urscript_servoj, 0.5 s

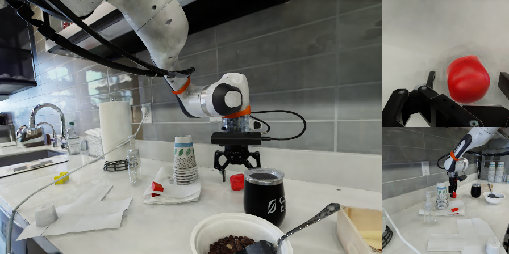R joints 10 32 -10 -104 8 135 -30, 650 7 22, 0 0 -100, -42 91 0, 79. Camera 130 -317 268, 70 71 -9, 71 -71 -6
servoj([0.1698, 0.5582, -0.1771, -1.8189, 0.1427, 2.3617, -0.5248])
rq_move(15)

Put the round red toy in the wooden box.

servoj([0.1698, 0.5614, -0.1771, -1.8153, 0.1427, 2.3617, -0.5248])
rq_move(136)
